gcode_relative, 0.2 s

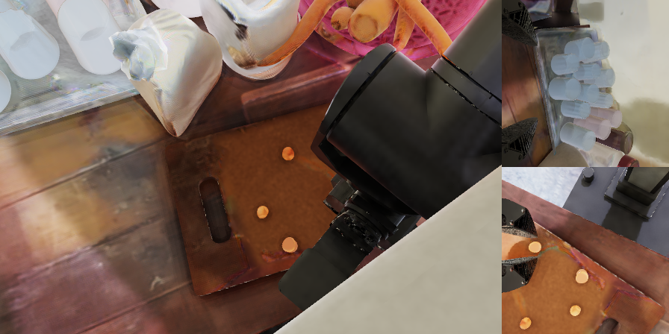R 214 -97 32, 0 0 -100, 87 50 0, 25. L 370 333 184, 78 -23 -59, -26 -96 2, 92. Camera 162 49 835, 19 -7 -98, -35 -94 0

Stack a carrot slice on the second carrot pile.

T1 G91 G1 X-0.2 Y-0.1 Z-0.7 A0.0 B0.0 C0.0 S5.0
